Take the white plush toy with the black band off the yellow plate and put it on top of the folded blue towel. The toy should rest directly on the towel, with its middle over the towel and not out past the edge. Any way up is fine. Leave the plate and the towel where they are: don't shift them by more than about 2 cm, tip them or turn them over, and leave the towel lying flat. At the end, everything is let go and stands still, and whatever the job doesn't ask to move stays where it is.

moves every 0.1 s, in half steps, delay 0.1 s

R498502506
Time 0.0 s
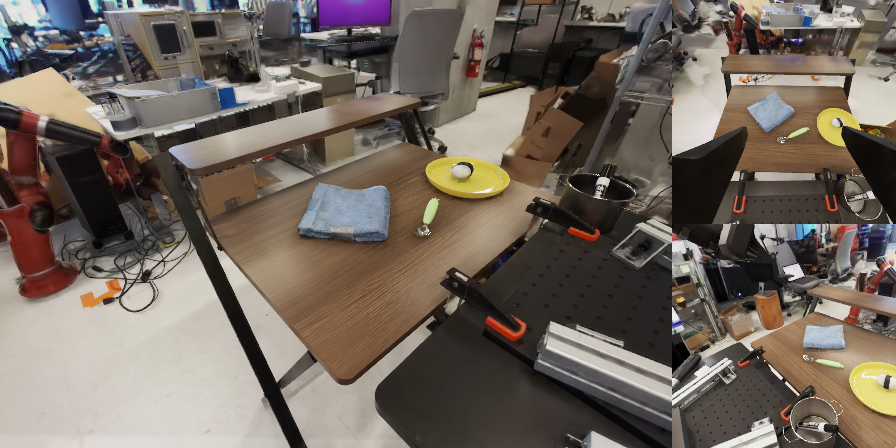C535 R559501349446559560575501567086

R494508522498502500500
R487518541496506498500
R483528565494510496500
R482540583492512493500
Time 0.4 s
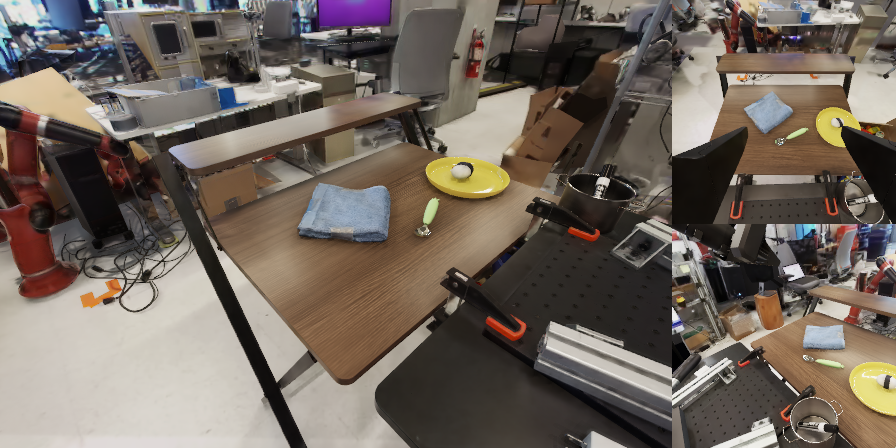C535 R557504355448561559576502565086

R483552599492512493500
R484568611490514493500
R491582620488516493500
R499598624488516493500
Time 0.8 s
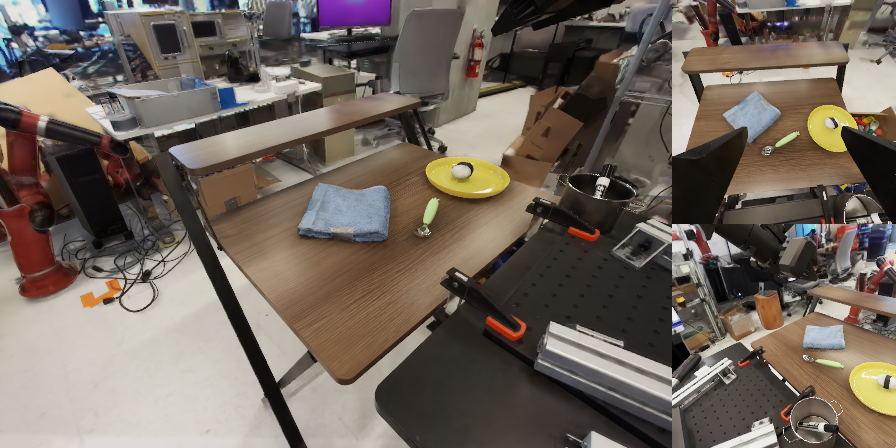C535 R554516375456567560582502557086

R507612625488516493500
R517624622488518493500
R526632612488518495500
R535636601488516495500
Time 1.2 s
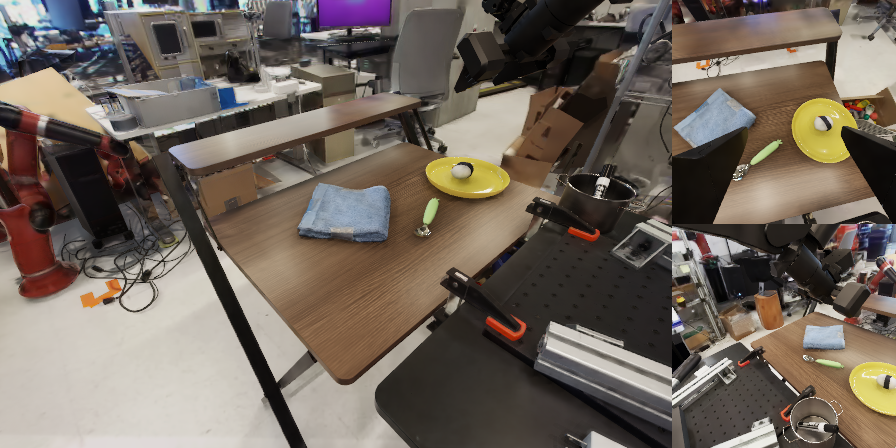C535 R556540399467574558588502547086

R540632589488516495500
R541626573490514495500
R540614557492512497500
R537598543492510497500
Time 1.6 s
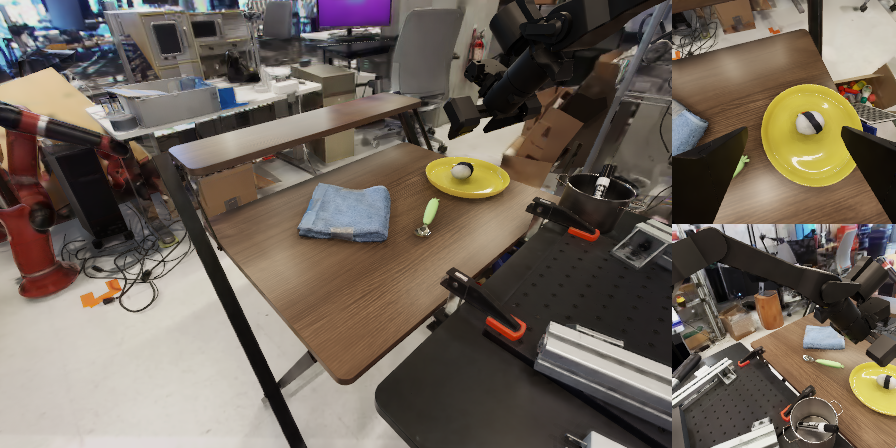C535 R564567415476580555593502538086

R528572530494508498500
R519542517
R508516507
hold
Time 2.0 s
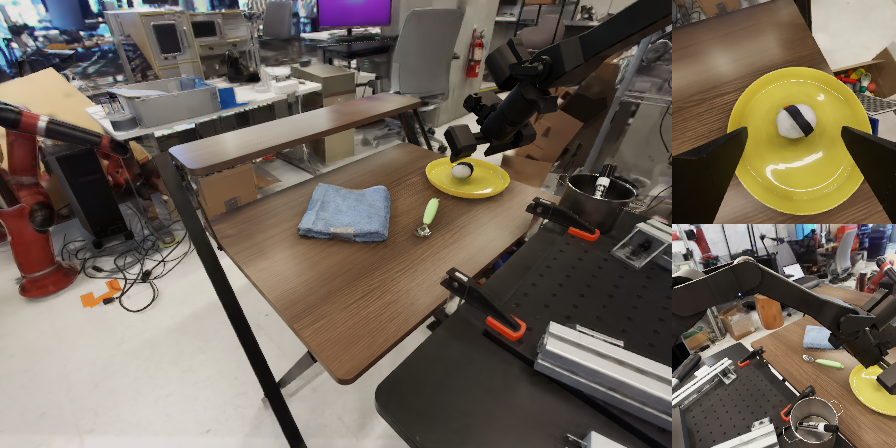C535 R569580419479582553594502533086

hold
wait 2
R500508506
R501514512
R499516512
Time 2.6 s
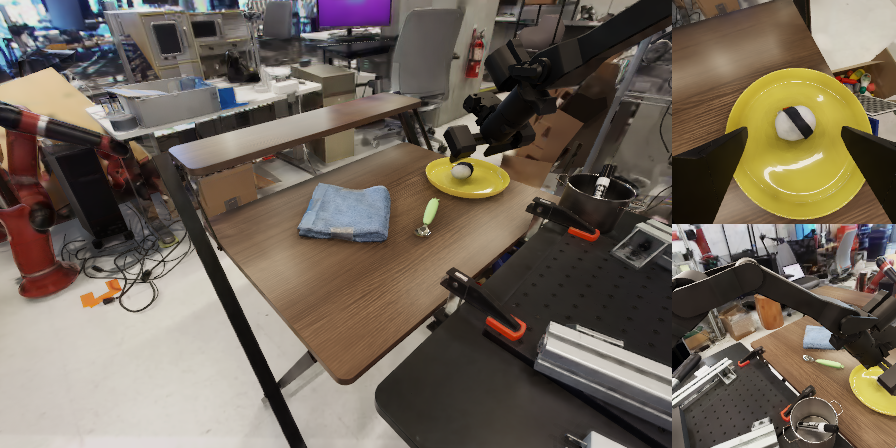C535 R569581420479582553594502533086

R499516510500500500495
R499516510500500500495
R499516508
R500514506
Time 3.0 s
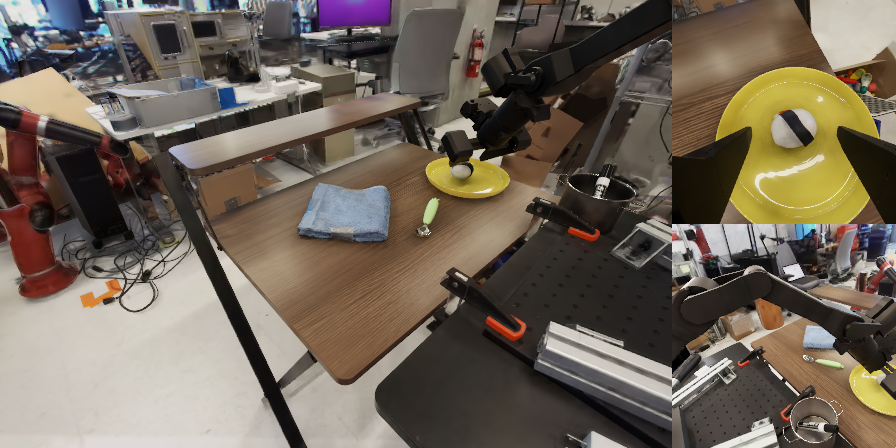C535 R569584422479582553594502533080

R500510504
R500508504500500500495
R500508506500500500495
R500510504
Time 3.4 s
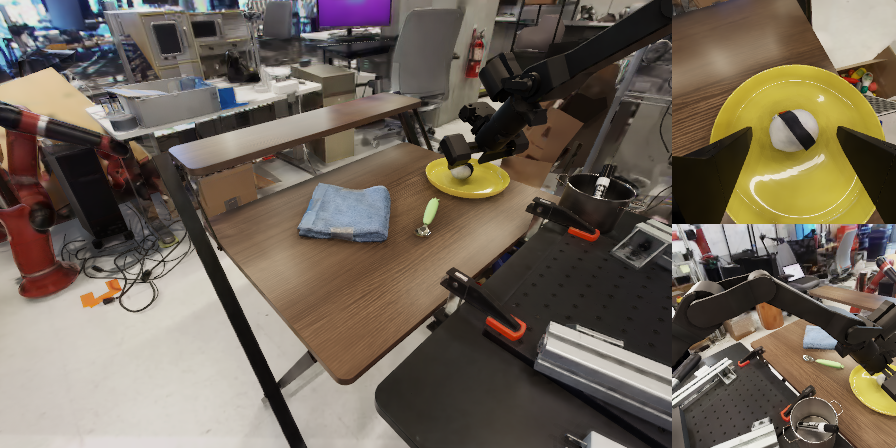C535 R568586423479582553594502533076

R500508504
R500508504
R500508506
R500508504
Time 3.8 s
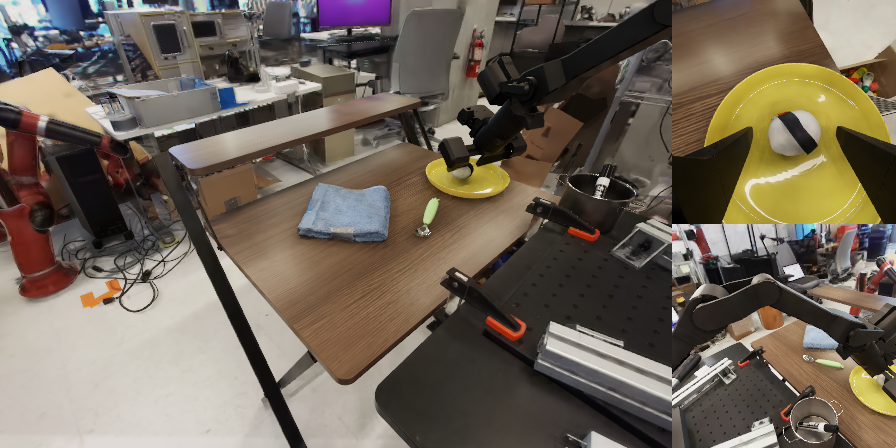C535 R568588424480582553594502533076

R498508504500500500495
R498506504500500500495
R500508504500500500495
R500508504
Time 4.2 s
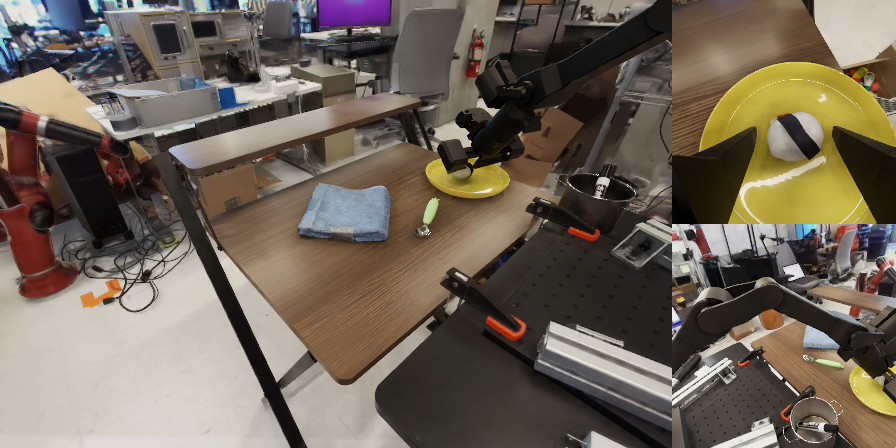C535 R568590425480582553594502533070

R500508502
R500506502500500500492
R500502502500500500495
R500502500500500500492
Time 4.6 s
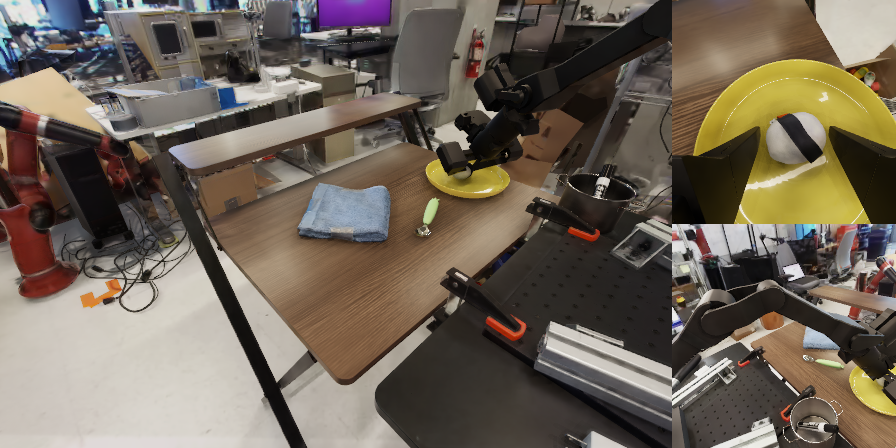C535 R568591425480582553594502533060

R500502500500500500492
R500502500500500500495
R502498502500500500492
R500500500500500500492
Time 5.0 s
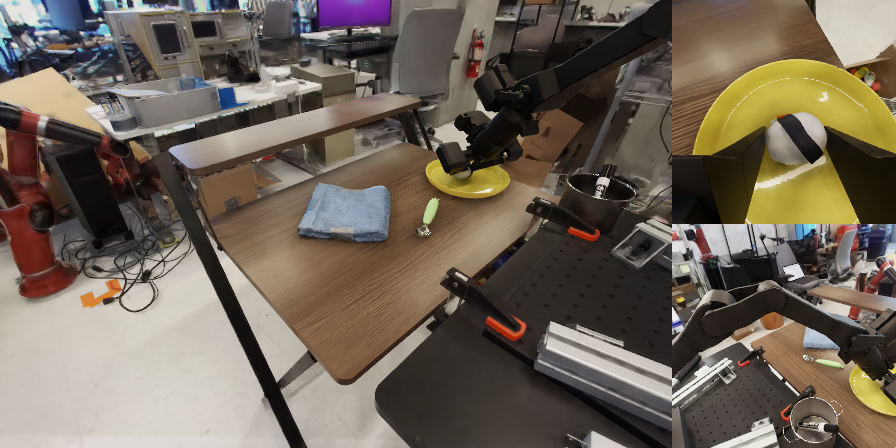C535 R568591425480582553594502533049

R498500500500500500492
R500502498500500500492
R500498500500500500495
R502500500500500502492
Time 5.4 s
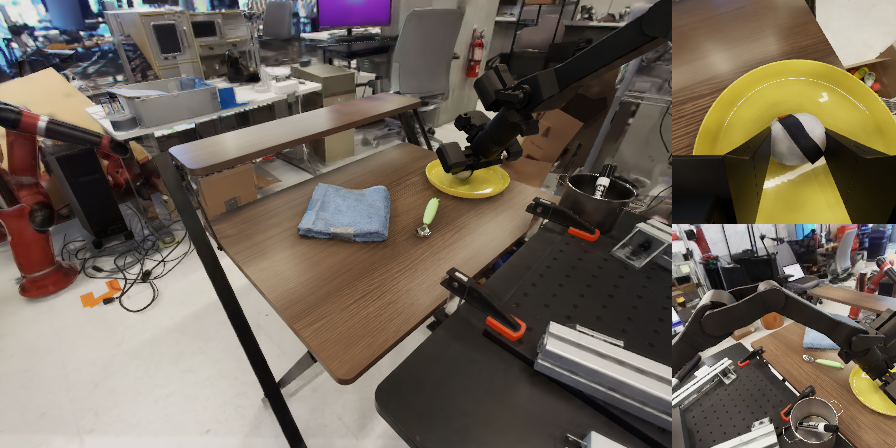C535 R568591425480582553594502533039

R498500500500500500495
R500500500500500500495
R502500502500500500506
hold
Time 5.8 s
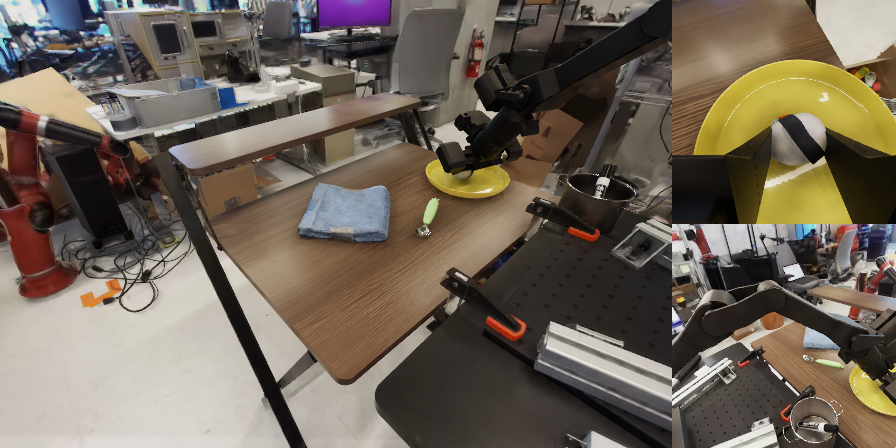C535 R568591425479582553594503533038

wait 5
R500488500
R498480498
R500472500
R500470502
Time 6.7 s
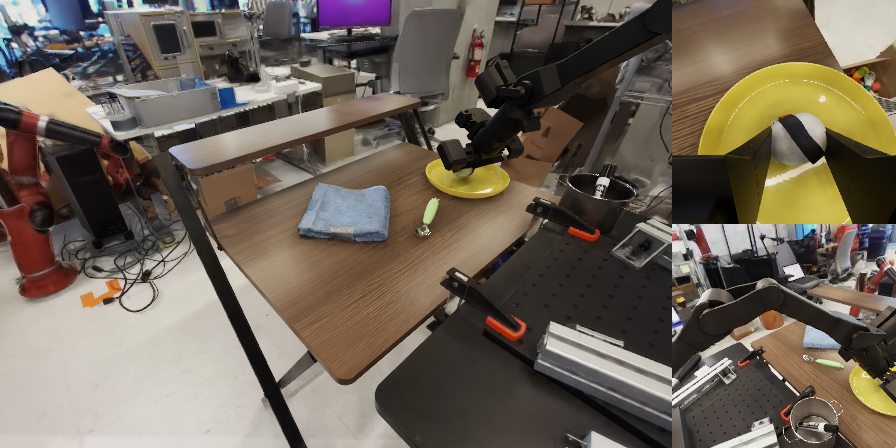C535 R568589425479582553594503533038

R502472500
R500472500
R500470500
R500470502
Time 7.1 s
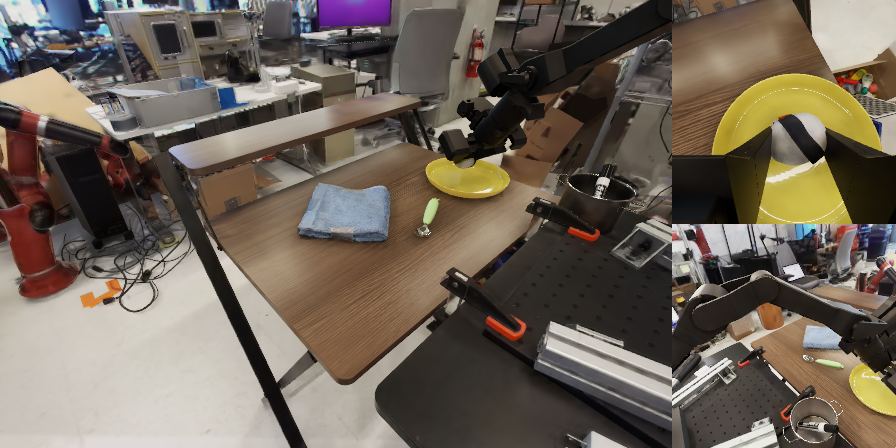C535 R568584425479582553594503533038

R500470502
R500468502
R500480502
R500494500
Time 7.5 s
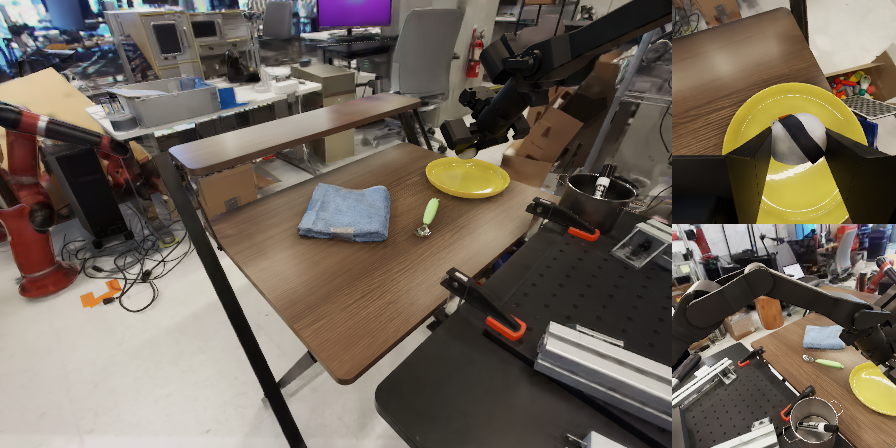C535 R568578425479582553594503533038

hold
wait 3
R467500492500494500500
R384506463500478500500
R289508420500458500500
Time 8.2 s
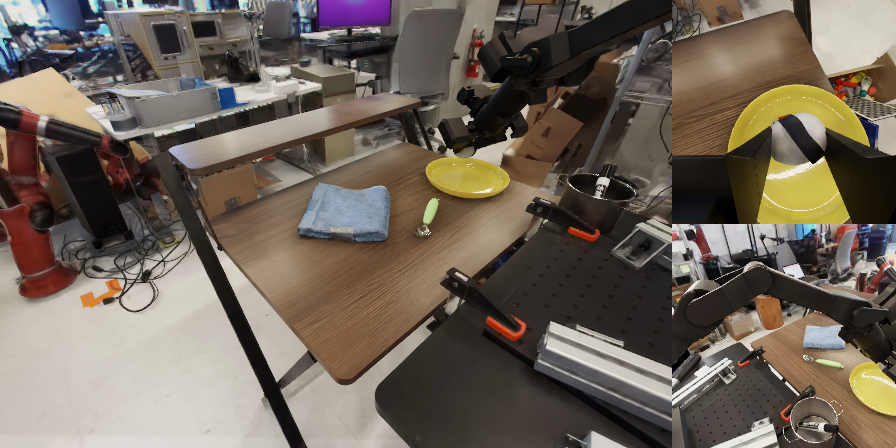C535 R563578424478582553593502536038

R231514372500446500500
R229516340500444500500
R279514341500452500500
R362510386500468500500
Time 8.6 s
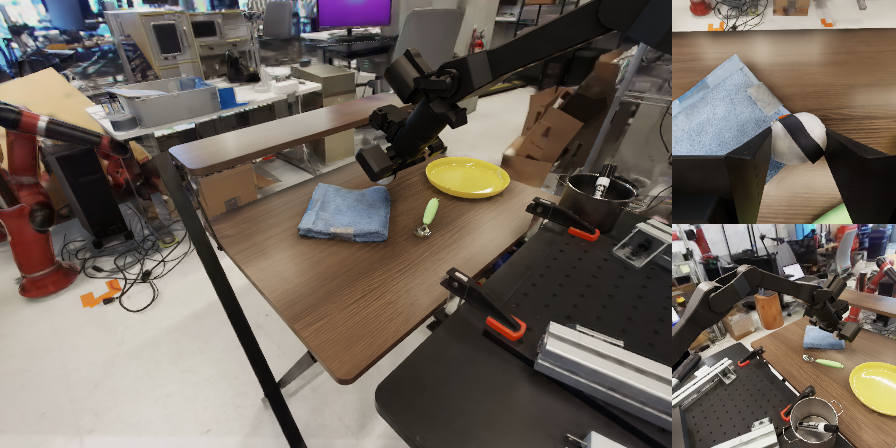C535 R513581398461582541575502567038

R447504454500488502500
R494498496
R504498506
hold
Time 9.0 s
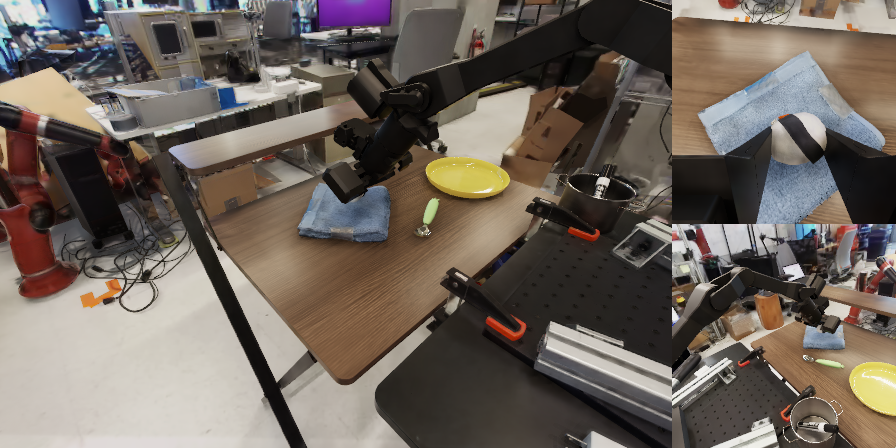C535 R502582388457582537568503573038

R498496500
hold
hold
hold
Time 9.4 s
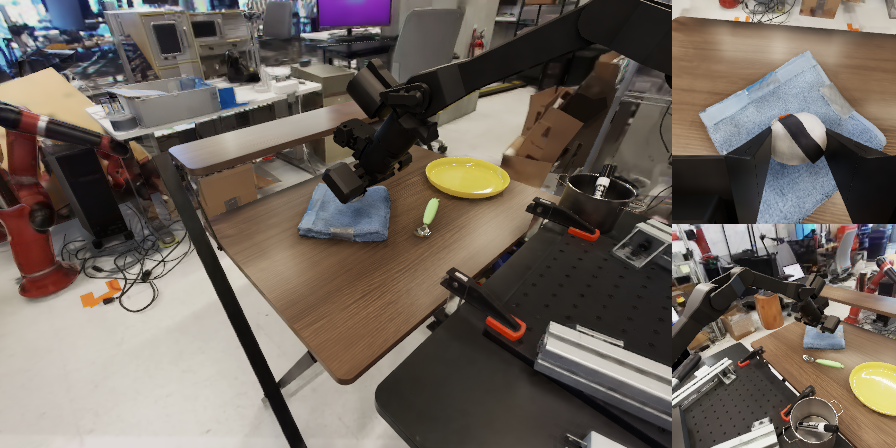C535 R502582388457582537568503573038

R498502500
R500506500
R500510500
R500512500
R500514498
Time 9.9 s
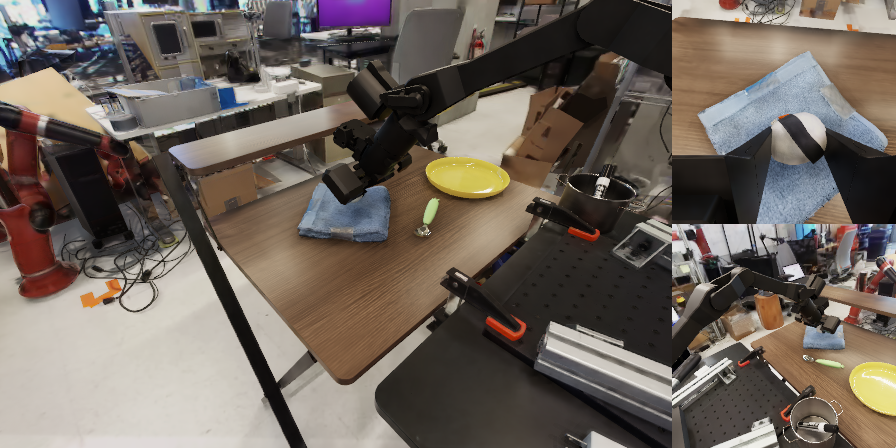C535 R502583388456582537568503573038

R500514498
R500512500
R502510500
R502510500
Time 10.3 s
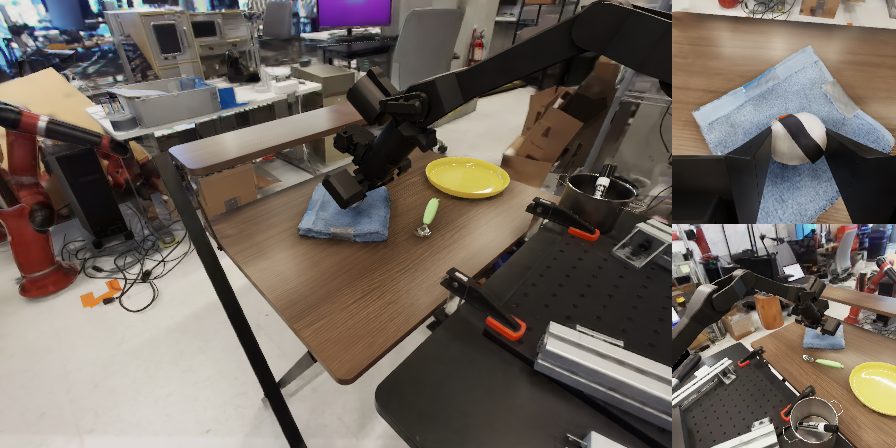C535 R502585388456582537568503573038

R500512498
R500508498
R500504498
hold
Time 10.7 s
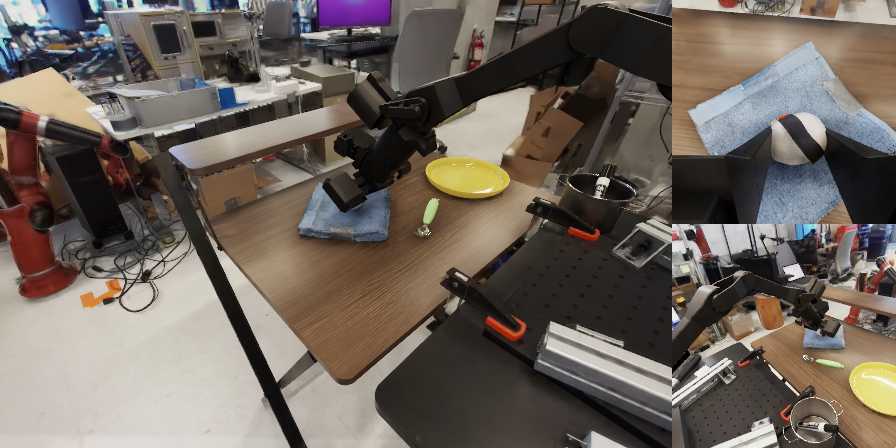C535 R502587388456582537568503573038

hold
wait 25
R498500500500500500534
R500500500500500500534
R502498500500500500522
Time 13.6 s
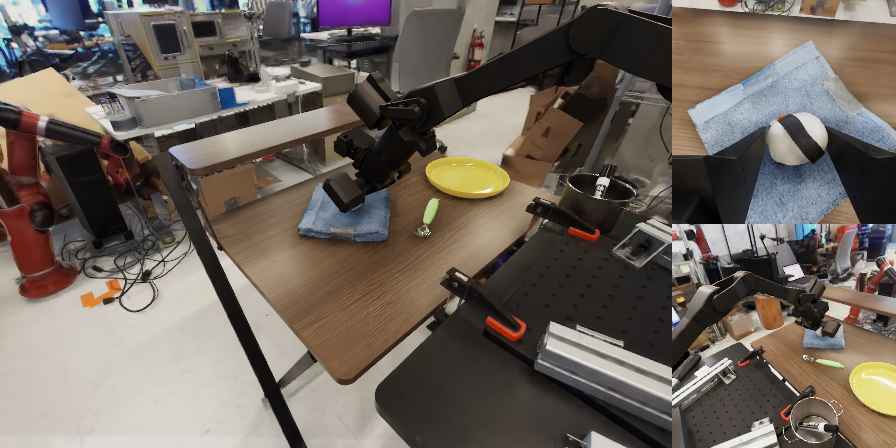C535 R502587388457582537568503573062

R500496500
R498486500
R498476502
R500470500
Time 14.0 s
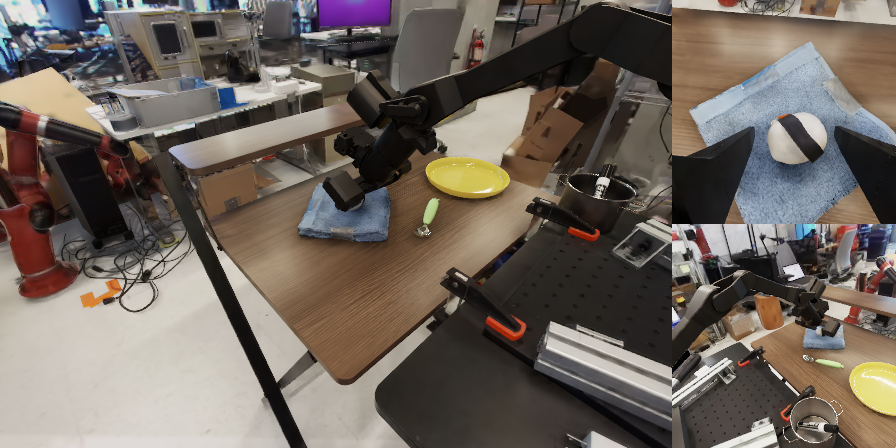C535 R502585388457582537568503573073

R500468500
R500478500
R500480500
R500474500
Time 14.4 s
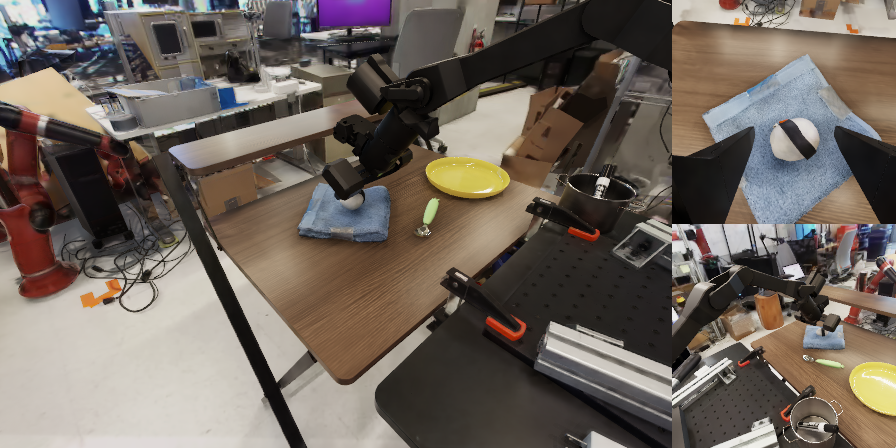C535 R502581388457582537568503573073

R498468502
R498466502
R500468500
R500470500
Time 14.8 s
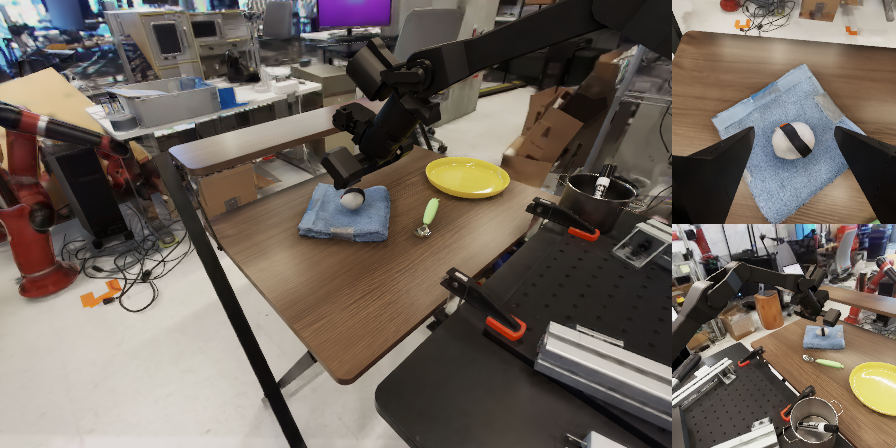C535 R502576388457582537568503573073

R498480500
R500492500
hold
hold
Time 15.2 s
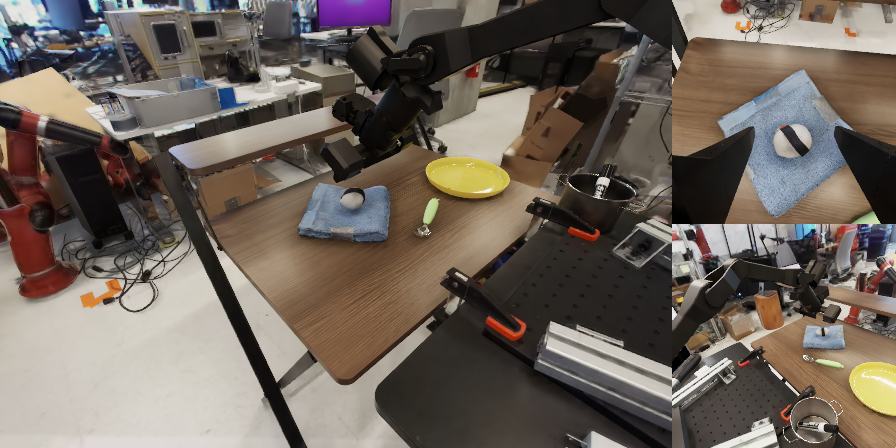C535 R502572388457582537568503573073

hold
hold
hold
hold
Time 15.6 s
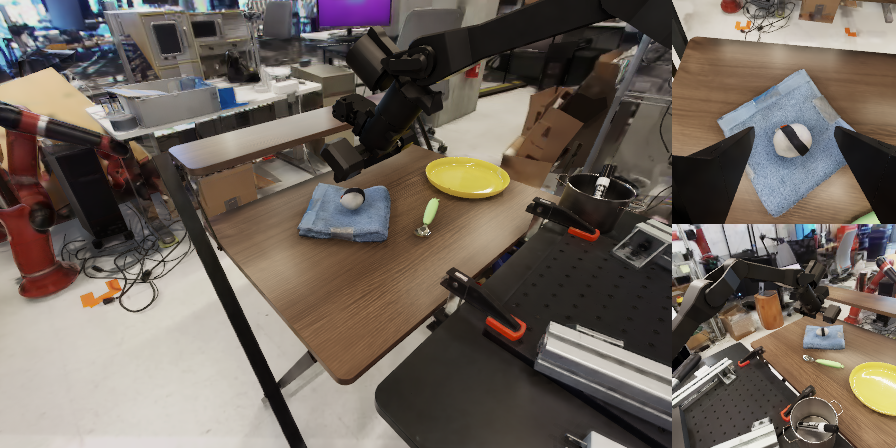C535 R502572388457582537568503573073

hold
hold
hold
hold
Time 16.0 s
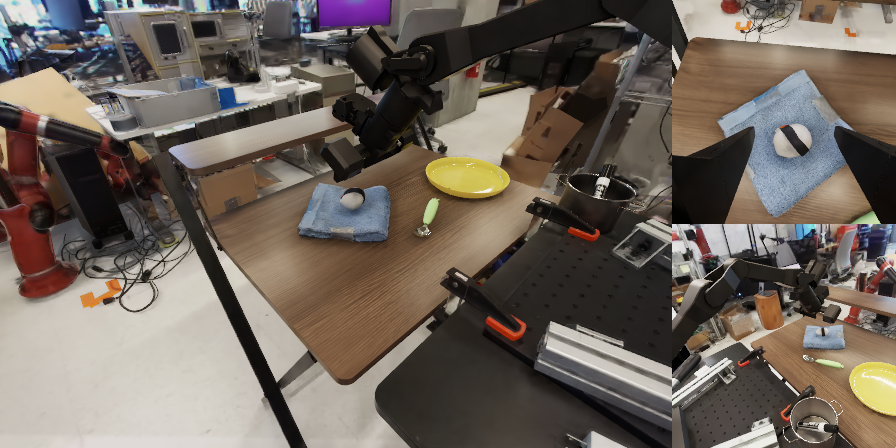C535 R502572388457582537568503573073

hold
hold
hold
hold
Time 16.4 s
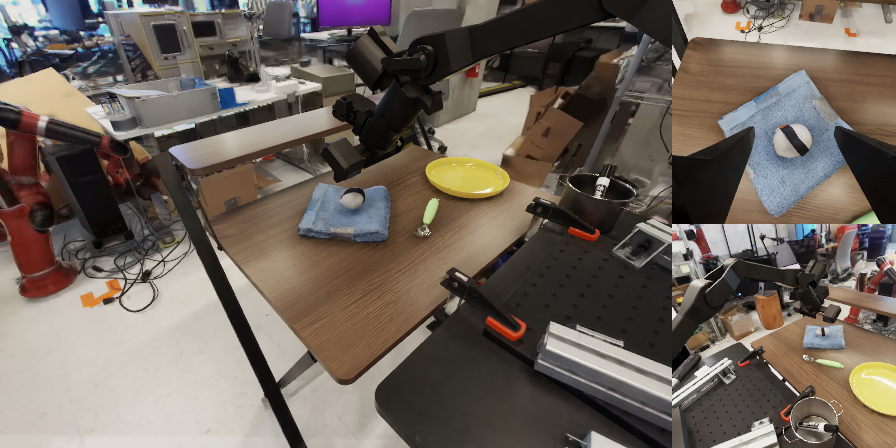C535 R502572388457582537568503573073

done
